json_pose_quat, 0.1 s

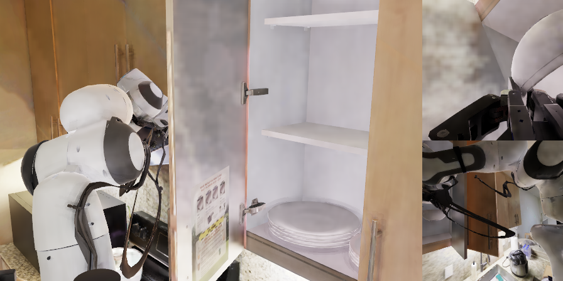R 559 402 222, 60 -30 -74, 70 65 30, 8. Camera -229 -546 545, 63 75 -21, 76 -65 0
{"arm": {"position": [0.559, 0.402, 0.222], "rotation": [0.361, 0.418, 0.833, -0.001], "gripper": 0.008}}

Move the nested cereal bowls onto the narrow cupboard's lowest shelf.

{"arm": {"position": [0.596, 0.403, 0.200], "rotation": [0.364, 0.421, 0.831, -0.001], "gripper": 0.000}}
